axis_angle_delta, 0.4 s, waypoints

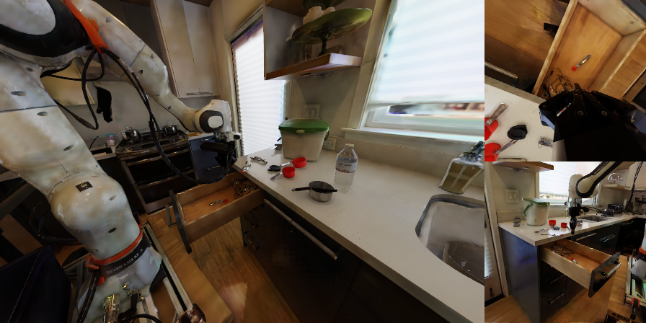R 458 32 46, -4 1 -100, -21 98 2, 0. Camera 73 -478 380, 64 65 -41, 68 -73 -9

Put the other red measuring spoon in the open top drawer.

position: 5.1 -1.3 2.4; rotation: 0.18 -0.85 0.49 0.2; gripper: 5.3
